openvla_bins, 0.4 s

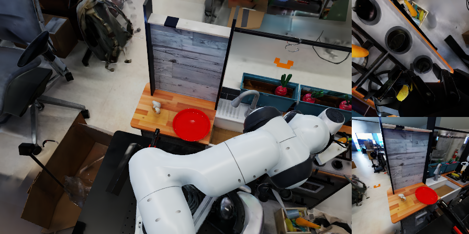R 567 169 1347, 0 51 86, -87 43 -25, 50. Camera 1265, 0 -52 -85

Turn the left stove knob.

128 129 126 128 128 128 145
